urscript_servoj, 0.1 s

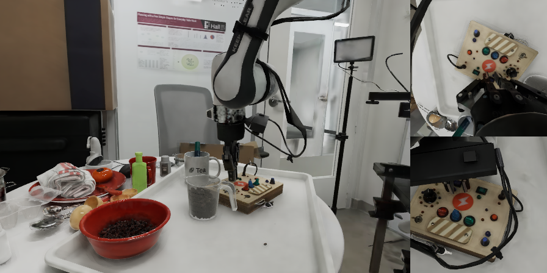R joints 1 49 -15 -112 11 157 -25, 558 -171 58, -6 -10 -99, -10 99 -10, 19. Camera 361 491 293, 39 -90 -17, -92 -40 2
servoj([0.0169, 0.8472, -0.2647, -1.9496, 0.1892, 2.7370, -0.4316])
rq_move(198)

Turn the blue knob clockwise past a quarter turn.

servoj([-0.0929, 0.6849, -0.1636, -2.1416, 0.1587, 2.8198, -0.6700])
rq_move(113)
